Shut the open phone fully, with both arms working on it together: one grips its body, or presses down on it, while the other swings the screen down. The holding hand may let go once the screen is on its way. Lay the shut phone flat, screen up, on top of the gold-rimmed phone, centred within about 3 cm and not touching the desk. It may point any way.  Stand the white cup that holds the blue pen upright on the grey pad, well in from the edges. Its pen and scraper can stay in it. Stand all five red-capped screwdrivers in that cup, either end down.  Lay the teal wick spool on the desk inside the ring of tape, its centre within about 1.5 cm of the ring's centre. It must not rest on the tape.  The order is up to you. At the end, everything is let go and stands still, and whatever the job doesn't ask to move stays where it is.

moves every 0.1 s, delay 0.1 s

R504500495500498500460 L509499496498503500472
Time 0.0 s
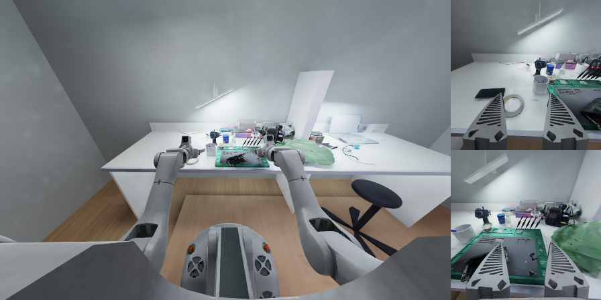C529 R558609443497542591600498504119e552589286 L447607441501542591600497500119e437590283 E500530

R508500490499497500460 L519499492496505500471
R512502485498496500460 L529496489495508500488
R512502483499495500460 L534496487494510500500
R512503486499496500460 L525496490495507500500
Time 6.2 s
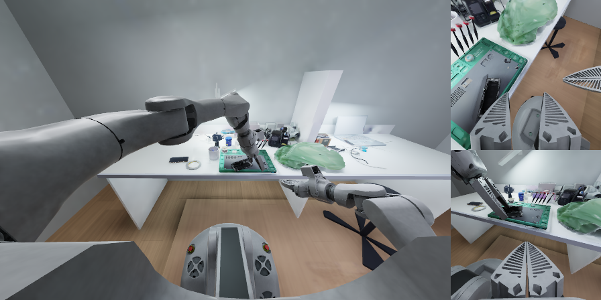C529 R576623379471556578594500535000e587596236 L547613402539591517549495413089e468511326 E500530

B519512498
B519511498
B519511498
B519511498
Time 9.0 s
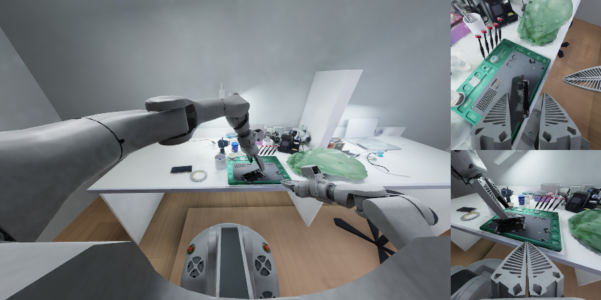C530 R575624379470556578593500536000e587598237 L546615403539591517550495414089e467512326 E500530

B518512498
B518512498
B518511498
B519511498
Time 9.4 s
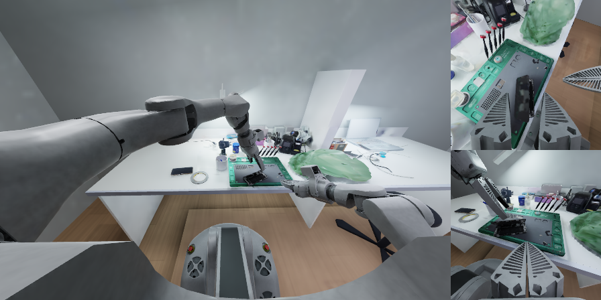C530 R574623377471556578594500535000e584596234 L546614400539591516549495413089e465511325 E500530

B519512498
B519512498
B519512498
B519512498
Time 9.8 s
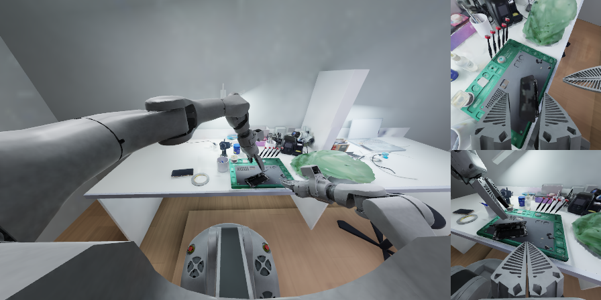C530 R572627380471556578594500535000e583601238 L544618404539591517549495413089e464515328 E500530

B519512498
B519512498
B518512498
B518512498
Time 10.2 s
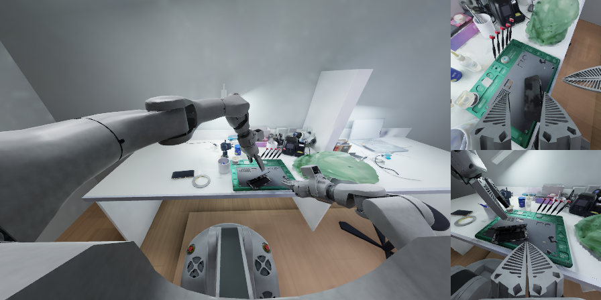C531 R577625377470556578593500536000e589599235 L548616400539591517550495413089e469513323 E500530

B514509499
B510507499
B506504499
hold
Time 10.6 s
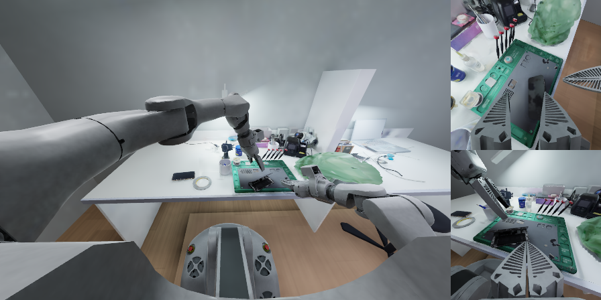C531 R575628376472556578594500534000e583601233 L546618399539591516548495412089e466516324 E500530

hold
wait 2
R497505507 L499503500
R495509514500499500500 L498506500
R494512522500498500500 L497510500501500499500
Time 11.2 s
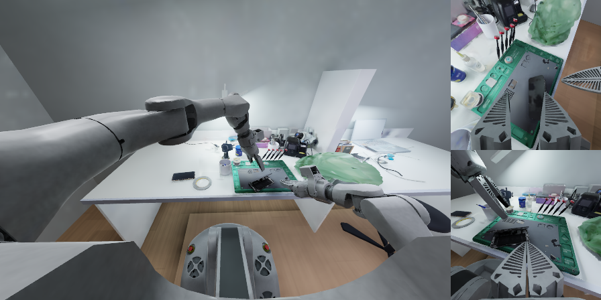C531 R574629377471556578594500534000e583601234 L546619399539591516548495412089e465516324 E500530

R495512525500498499500 L497512500
R496509521 L497511498
R498507517501499499500 L498511498
R498507514 L498511499
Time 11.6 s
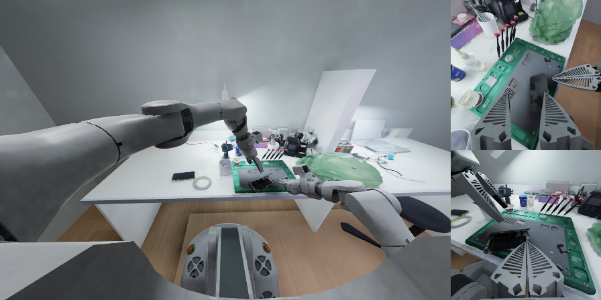C531 R571634385469556577593500537000e584602240 L545622400540590517548496412089e462518325 E500530

R498507512 L498511499
R498504508500499500500 L498508499
R499503505 L497508500
R498504503 L497509500
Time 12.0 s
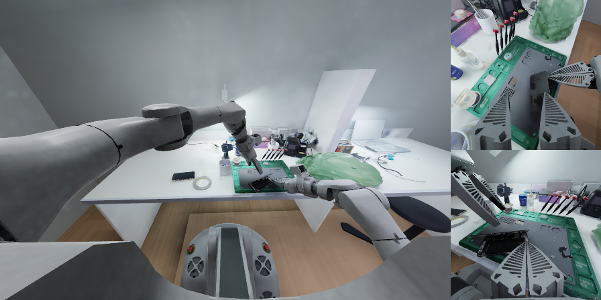C531 R571637388469556577593500537000e584602243 L545625400540590517548495412089e462520325 E500530

R497504503 L497509500501500499500
R498503502 L497508500
R499504502 L499505498e500499500
R499506501 L501502498e504496499
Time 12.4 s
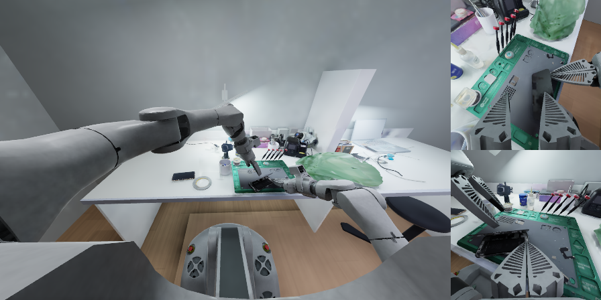C531 R570638389469556577593500538000e584602244 L544628399540590518548496412089e459522326 E500530

R499505501 L500496504
R499504500 L500498502
R499503499
R499503499
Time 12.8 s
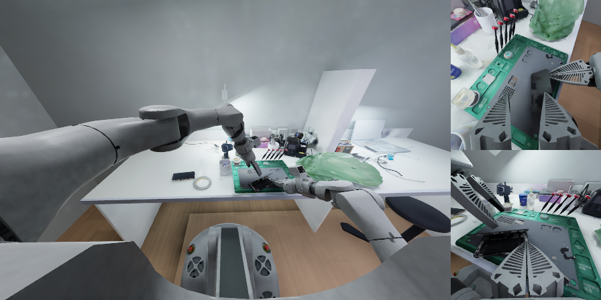C531 R570639390468555577592500538000e583602244 L544628400541589518548496412089e460521326 E500530

R499503499
R499503499
R499503499
R499503499
R499503499
R499503499 L502502497
R499503499 L504504494
R499503499 L504506492
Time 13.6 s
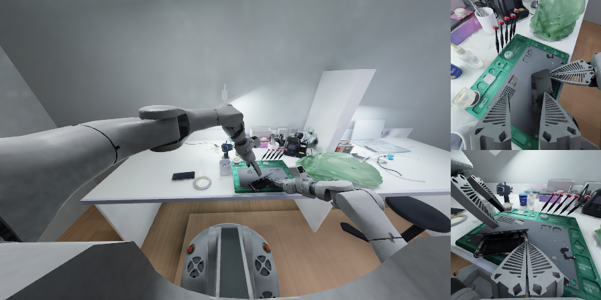C531 R570639390468555577592500538000e583602244 L544628400541589519548496412089e460521326 E500530

R499503499 L502507492
R499503499 L502507492
R499503499 L502507492
R499503499 L502507492
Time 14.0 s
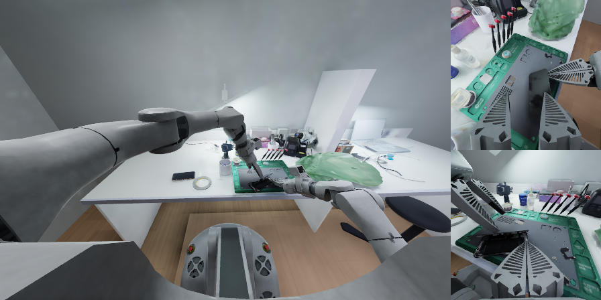C531 R570639390468555577592500538000e583602244 L545630398541589519548496412089e459523326 E500530

R499503499 L502508493
R499503499 L502508493
R499503499 L503508493
R501500495 L502507494
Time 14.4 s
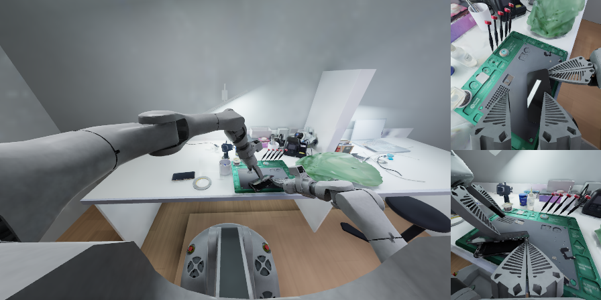C531 R570639390468555577592500538000e583602244 L546632396541589519548496412089e458524326 E500530

R502497491 L502507494
R505495485 L502507495
R505495482 L503507495
R505490478 L503508495
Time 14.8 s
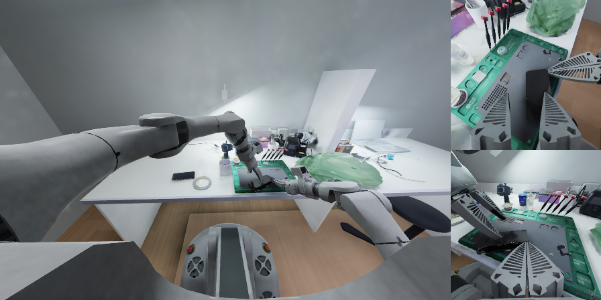C531 R572637386469556577593499538000e584602241 L546635395540590518548496412089e458526326 E500530

R506484477 L503510495
R506481475 L503510495
R506482476 L502508496
R503487481 L501506498
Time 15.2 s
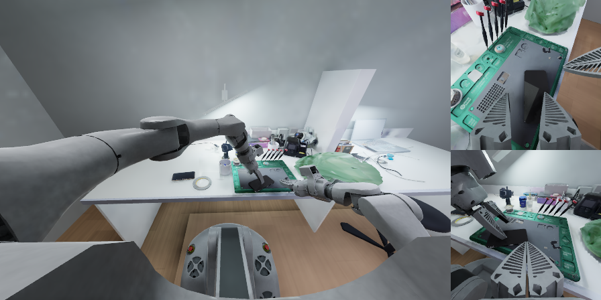C531 R576630378469555577593499538000e586601235 L547637394541589518548496412089e458527326 E500530

R500495490 L504498496
R498500496 L508492494
R498500498 L507493493
R498500498 L507495494
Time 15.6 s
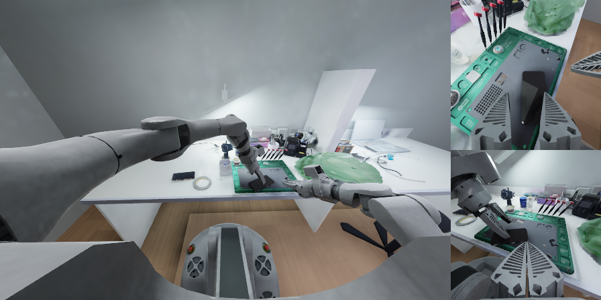C531 R577627375469556577593499538000e587600233 L549637393541589518548496412089e459527326 E500530

R498500499 L508497494e507496498
L509498493e508496498
L508496498
L507498498
